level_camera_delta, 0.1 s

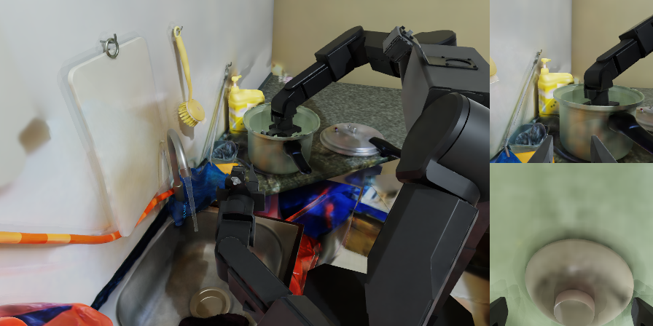R 148 625 991, 13 99 -6, -58 13 81, 82. L 0 437 611, 11 -25 96, 99 -1 -12, 24. Camera 656, 0 57 82, 100 0 0

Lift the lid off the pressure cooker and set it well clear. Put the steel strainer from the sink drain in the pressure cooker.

R496487497500501498500 L500500500500500500501
